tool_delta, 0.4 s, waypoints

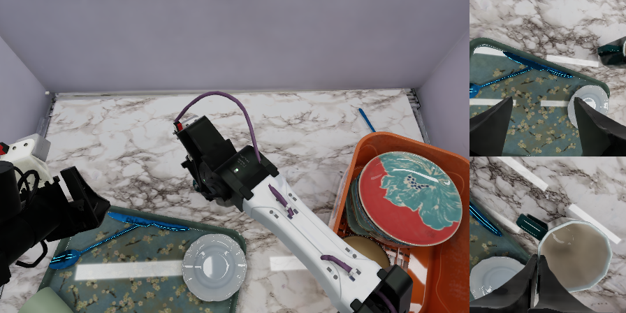R -54 626 252, -32 85 43, 81 1 59, 3. L -265 521 166, 8 71 70, 95 -27 16, 70. Camera 772, 0 89 45, 100 0 0

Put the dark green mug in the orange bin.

R511499486500505500497 L500500500500500500501
